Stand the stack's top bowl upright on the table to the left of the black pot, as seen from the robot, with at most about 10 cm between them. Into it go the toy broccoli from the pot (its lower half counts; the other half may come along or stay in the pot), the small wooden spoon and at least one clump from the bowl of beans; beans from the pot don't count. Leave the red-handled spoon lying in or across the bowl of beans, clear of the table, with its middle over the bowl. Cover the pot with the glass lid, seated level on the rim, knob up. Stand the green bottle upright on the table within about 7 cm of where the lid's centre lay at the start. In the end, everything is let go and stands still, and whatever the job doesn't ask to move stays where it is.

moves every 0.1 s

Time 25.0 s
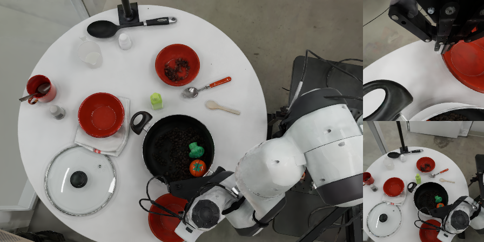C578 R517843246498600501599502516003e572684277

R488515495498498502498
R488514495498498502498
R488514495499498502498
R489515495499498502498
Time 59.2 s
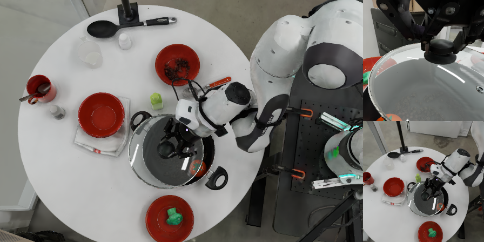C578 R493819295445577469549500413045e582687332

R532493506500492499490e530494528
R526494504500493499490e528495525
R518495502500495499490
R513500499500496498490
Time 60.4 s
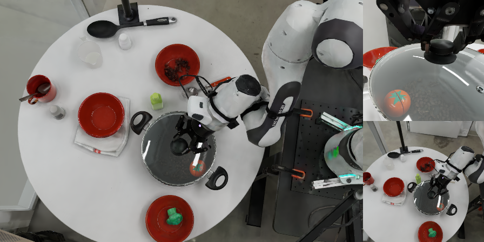C578 R503822298448578465557501418045e588689341

R500502498
hold
hold
hold
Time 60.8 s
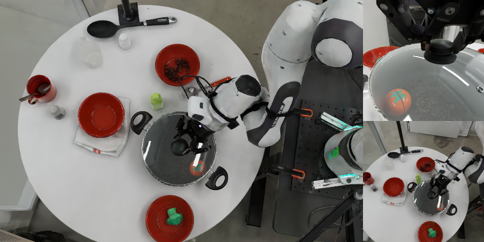C578 R503822298448578465557501418045e588689341

hold
hold
hold
hold
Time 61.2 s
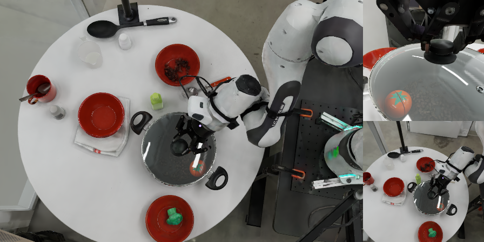C578 R503822297448578465556500417045e589689342

hold
hold
hold
hold
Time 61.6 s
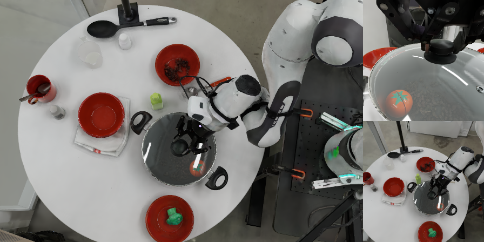C578 R503822297448578465556500417045e589690342

R499502500
R498505499
R499506498
R499507498
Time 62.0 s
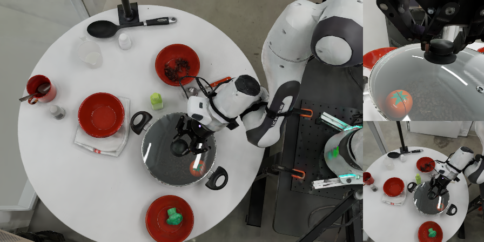C578 R503822297448578464556499417045e589690342

R499507499e497507503
R499506500e497506502
R499505500
R500503499501499501521
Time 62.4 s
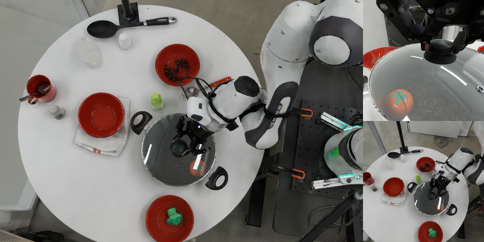C578 R502824297449578464555498417045e588691343

R500502500501499501521
R500502500501499501521
R501503501501499500513
R504505502
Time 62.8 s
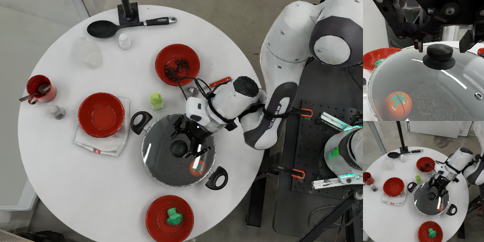C578 R501823297448578464556499417066e588691343

R504505501
R504505500
R504504500
R504504500
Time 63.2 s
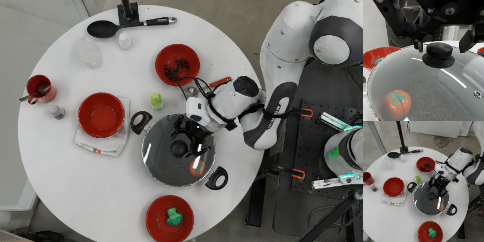C578 R501824297448578464556500417066e588691343

R504503500
R503502500
R502501501
hold
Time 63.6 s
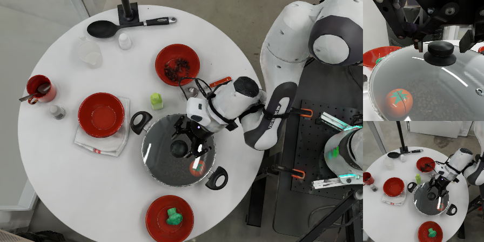C578 R502824297448578464556499417066e588691343

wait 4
R507480506501503498500
R514459512502507496500
R509458524503514492500
R502465534505518488500
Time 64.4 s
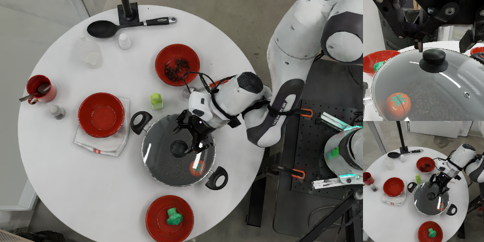C578 R503818302448580469550498413066e592685341

R495478539506520486500
R488485539506521487500
R483492539505521488500
R479496541505521488500
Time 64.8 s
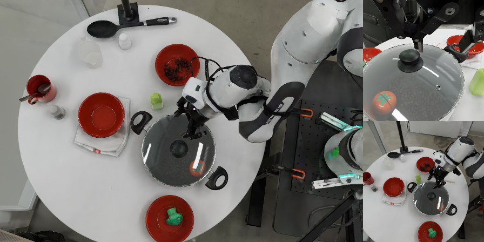C578 R502815314455588483531497405066e594676332

R476501542504519490494
R474504543504517491494
R474507542503516492500
R475509539502511495500
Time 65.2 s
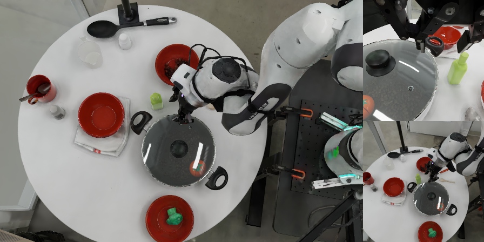C578 R497817328462592494516500401060e591675327

R476509533501507497500
R478511527500504499500
R481513522499503500500
R482512517
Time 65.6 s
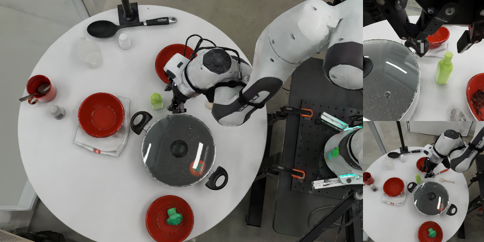C578 R493819336463593496511501401060e589678329

R484511514
R487508510
R488506508
R488506507
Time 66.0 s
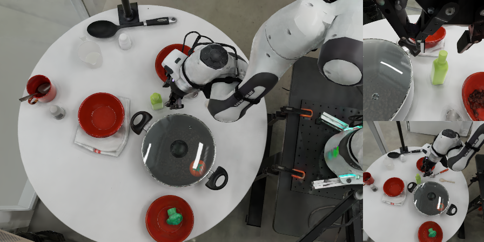C578 R492821340463593496510500400060e588680331

R488505507
R488505508
R488505508
R489505505
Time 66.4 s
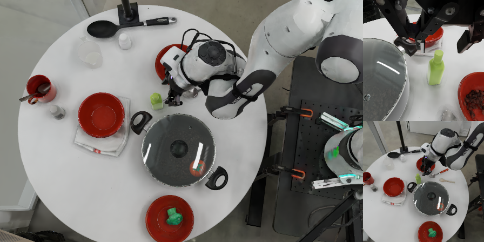C578 R491822343463593497510500400060e588681332

R490504502
R491503499
R491502498
R492501498
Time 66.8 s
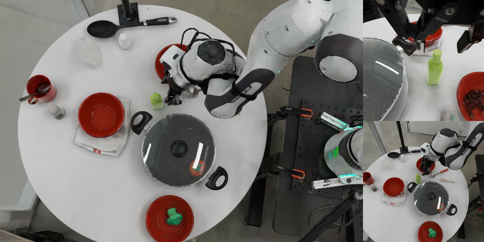C578 R490822343463593497510500400060e587682333

R492501498
R493501498
R495502499
R497501500
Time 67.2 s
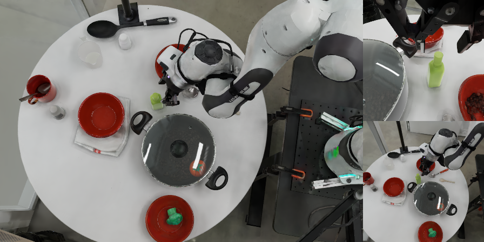C578 R488822343463593496511500401060e587683334

hold
hold
hold
hold
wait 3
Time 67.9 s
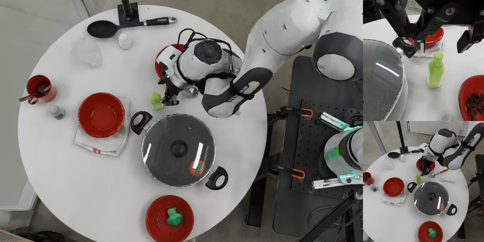C578 R488822343463593496511500401060e587684334

R496513500500500499486
R490527501500500499486
R486537501500500500489
R483541501
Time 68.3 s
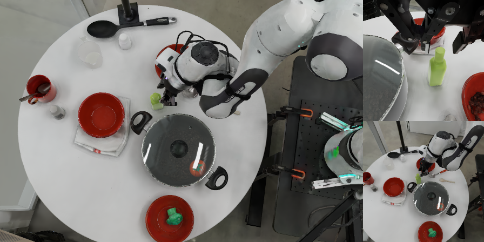C578 R487828342464593495511499401046e584687335

R482540501
R484528502
R487517504
R490508505502501502500
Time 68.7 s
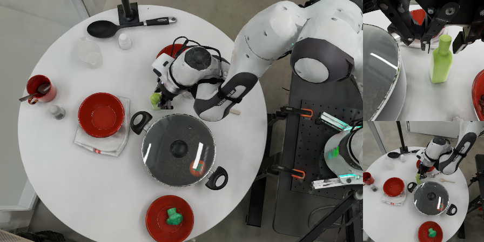C578 R484836342465593494512498401046e579694336

R493503505502501502500
R495502504502501502500
R496502503
R497502502
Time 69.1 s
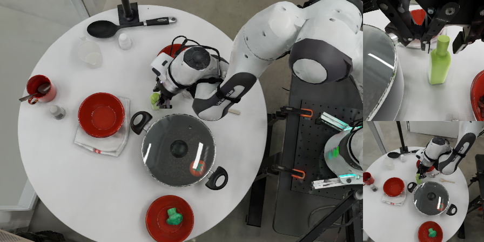C578 R483836343465593494511498401046e579695336

R497502501
R498501500501501501460
R498501501500500501460
R499500501500500501460
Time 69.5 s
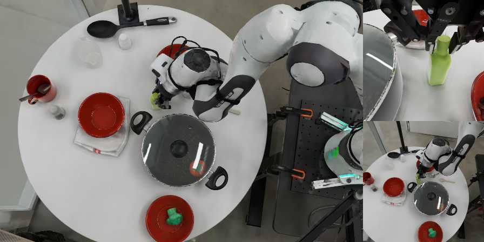C578 R482837343463593496511500401027e578695335

R500500501500500501468
R501500501500500500478
R501500500500500500482
R501500500500500500482
R501500500500500500482
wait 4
R501485500
R501470500
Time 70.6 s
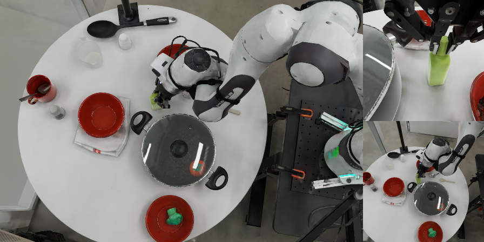C578 R482836343463593496511500401019e578695335

R501446500
R504427498
R509436497499500497490
R514452496500499496490
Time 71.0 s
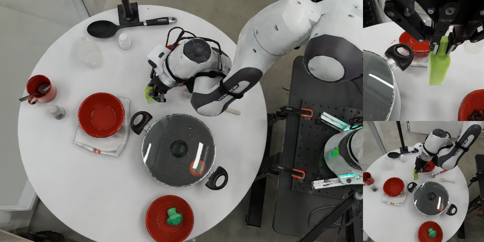C578 R478820345460591496511501401019e584687335

R516474494499500496490
R515488492499500496490
R513495492498500496490
R511496493498500496490
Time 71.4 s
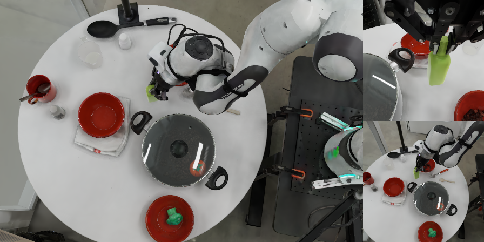C578 R480817344461592496511501401019e587683334

R509495494499500497490
R508494495499500497490
R507494496
R505494497
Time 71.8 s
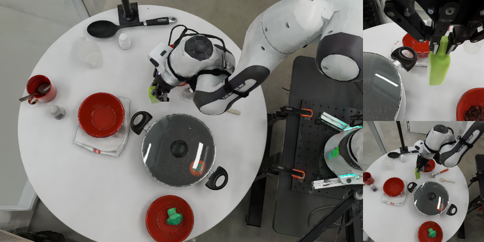C578 R482816343463593496511500401019e587682333

R503496499
R502498500
hold
hold
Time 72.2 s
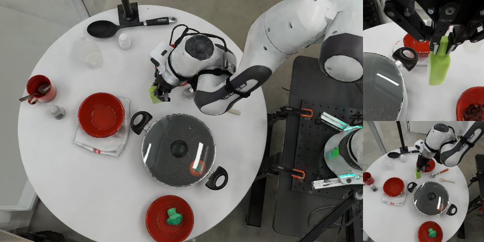C578 R483815343463593496510499401019e588681333

R499502500
R498501500
R498501500
R498501500
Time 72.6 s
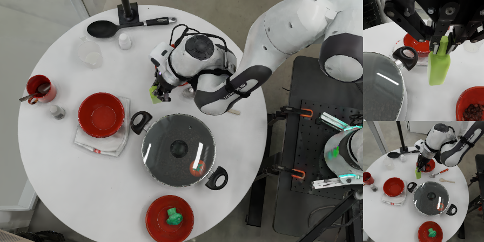C578 R483815343464593496511500401019e588681333

R498501500
R498501500
R498501500
R498501500
R498501500
R498501500
R498501500
R498501500
R498501500
R496486498
R495471497500501500490
R484459484500502500490
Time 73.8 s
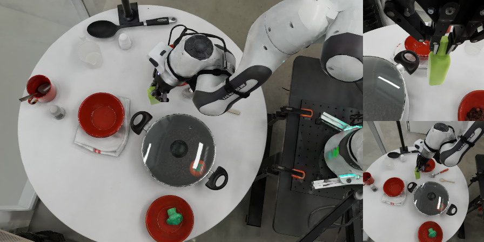C578 R481812341462592495511499401019e589680332

R477451474
R473461466501503498490
R472475463501504498490
R473488464501504498490
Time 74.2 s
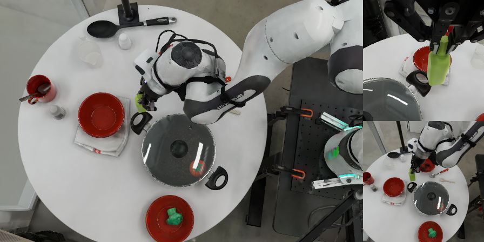C578 R471802330461592495511499401019e588676325

R474497468501504498490
R473500472501504498490
R470502474501504498490
R468505474502504498490
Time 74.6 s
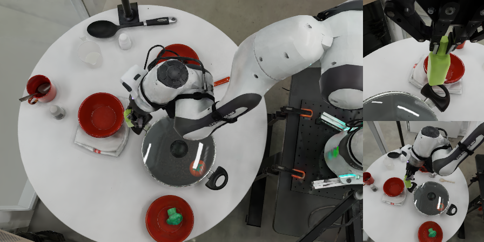C578 R464801319462592495509498400019e582678319

R466509473502503498490
R466511473502502498490
R466514474502502499490
R465517476502502499490
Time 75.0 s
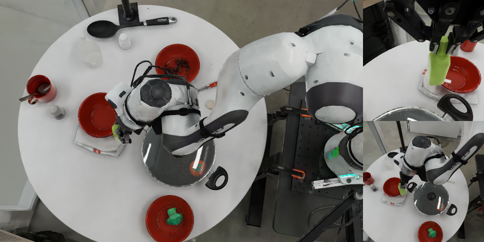C578 R455803307462592494509497400019e575682314

R466519477503502499490
R466522477503502499490e472530478
R465524476503502499490
R466525476503503499490
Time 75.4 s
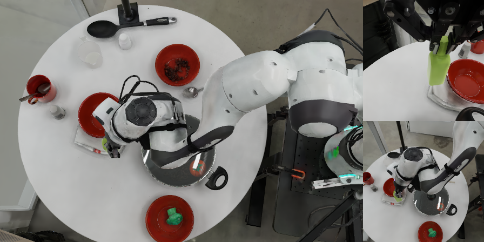C578 R446808298462593494509498400019e568690308

R466526476502503499490
R466527477502503499490
R466528478502503499490
R465529478503503500490
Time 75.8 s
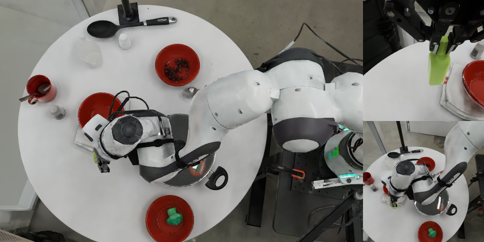C578 R438816288463593494509497400019e562700303

R464530477503502500490
R464529477503502500490
R467530480503502500490
R471530485503503500490
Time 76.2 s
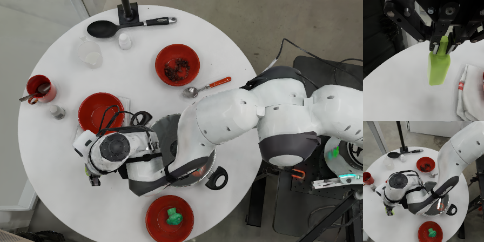C578 R431824279464593494509497400019e557711298

R475528490503503500490
R478524493502503500490
R481518496502503501490
R486515500502503501490
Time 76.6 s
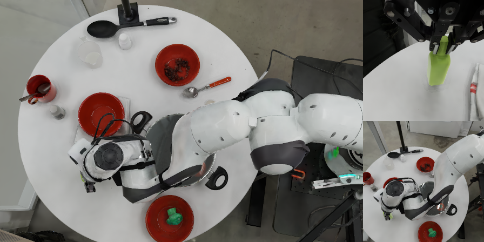C578 R426831276463593494509497400019e555722294

R490514502503503500490
R493513504503503500490
R495512504503502500490
R496508504503502500490
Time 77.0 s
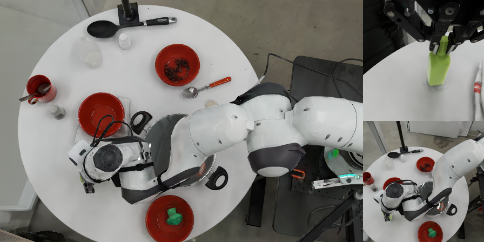C578 R425834275463593494509497400019e554726294

R496508504503502500490
R496508504503502500490
R496508504503502500490
R497506504503502500490
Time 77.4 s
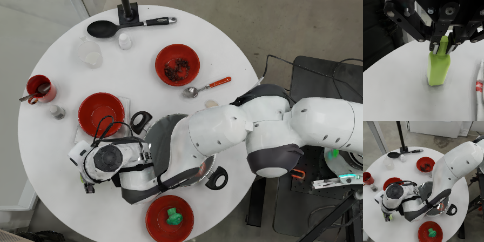C578 R425836275463593494508497400019e554728293

R497504504503502500490
R497502504503502500490
R497501504503502500490
R497501504503502500490
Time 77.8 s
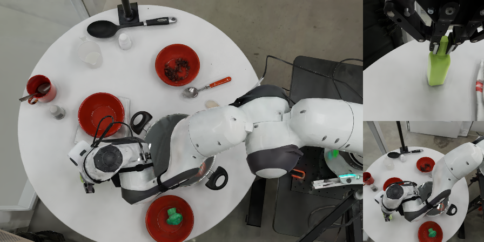C578 R425837276463593495508498400019e554729293

R498501503
R499501502502501499530
R500501502501500499530
R500501502501500500529
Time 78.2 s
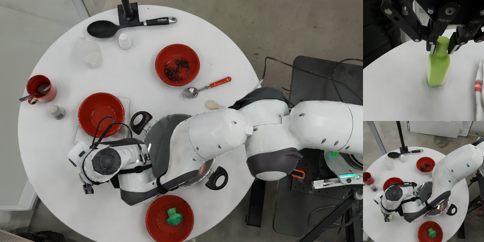C578 R424837276463593497507499400033e554730292

R500501502500500500520
R501501501500500500510
hold
hold
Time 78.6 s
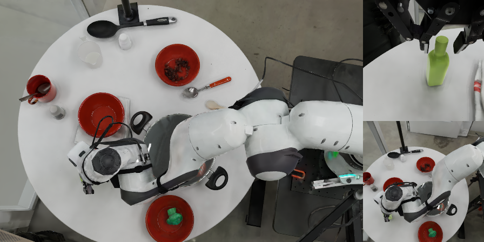C578 R424837276463593498507500400049e554730292

hold
hold
hold
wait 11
R506486501
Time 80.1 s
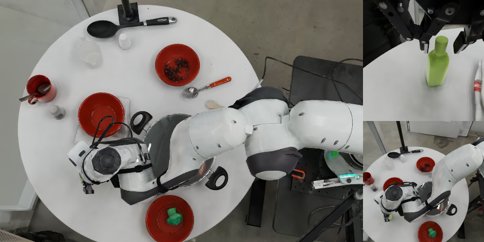C578 R424837276463593497507500400049e554729293

R512471501
R517461507501497499518
R523456512502493497518
R530466524503490495514
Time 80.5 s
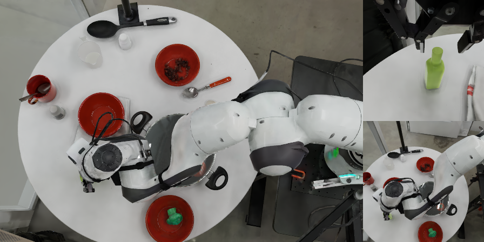C578 R426828278463593497509500400064e555721295

R536479533503487493505
R541490539504486492500
R542496540504485491500
R542497539504484491500
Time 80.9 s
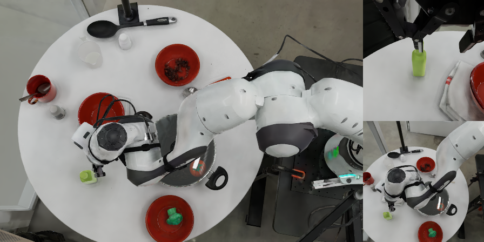C578 R435826289469595495522502402066e558711304

R540496537504484492500
R539495537504484492500
R539495538504484492500
R538495537504485492500
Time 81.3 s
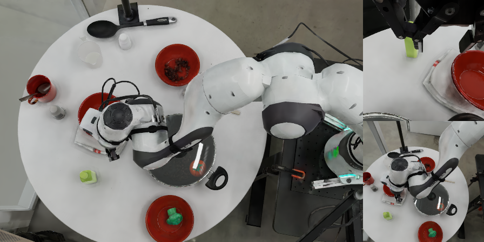C578 R444826301476597494536503407066e561706312

R537494538504485492500
R537495538504485492500
R536495538504485493500
R536495539504485493500
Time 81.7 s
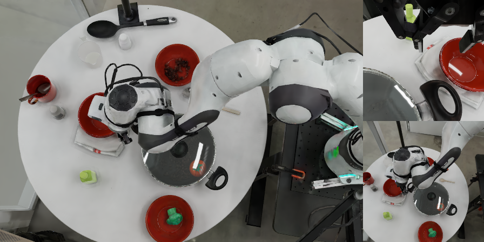C578 R453827313483598495549504413066e565703319

R536495539503484493500
R536494539503485492500
R535494539503485493500e514483512
R535495539504485493500
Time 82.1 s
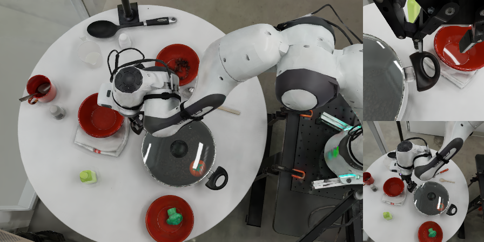C578 R462827325490599496561503421066e569700324

R534495538504485493500
R535497539504485493500
R534498541504486493500
R534499542504486493500
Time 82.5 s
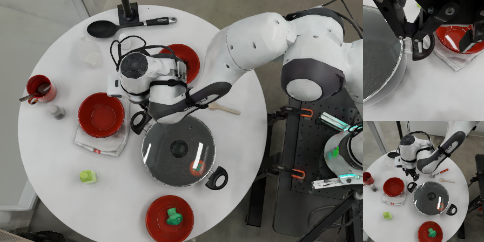C578 R471828335497600498572501431066e572697329

R534501542503490495500
R533502542502494496500
R533504542502497498500
R532505542502498499500
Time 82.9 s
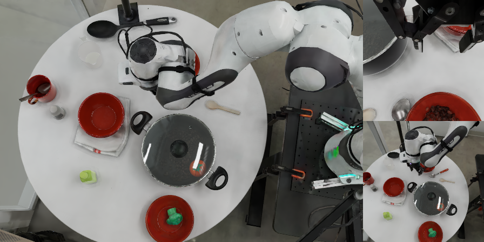C578 R480830347501600499576499435066e576697333

R531507541
R529508540
R528510540
R527511539
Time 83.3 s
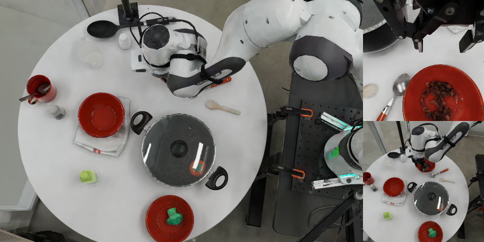C578 R490834358501600499576498435066e579696338

R524511536
R517508528
R513507524
R510507521
